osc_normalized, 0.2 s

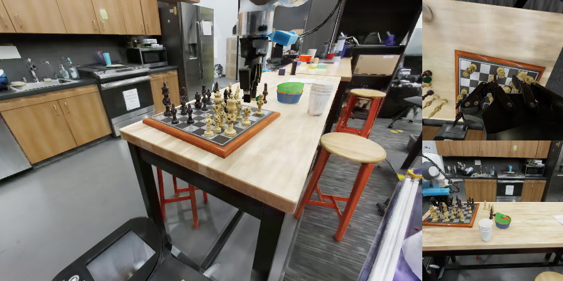R 486 -40 114, -2 -1 -100, -31 95 -1, 48. Camera 156 423 273, 65 -58 -49, -68 -74 -2

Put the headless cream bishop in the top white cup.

[0.001, -0.002, -0.071, 0.000, 0.000, 0.000, -0.07]
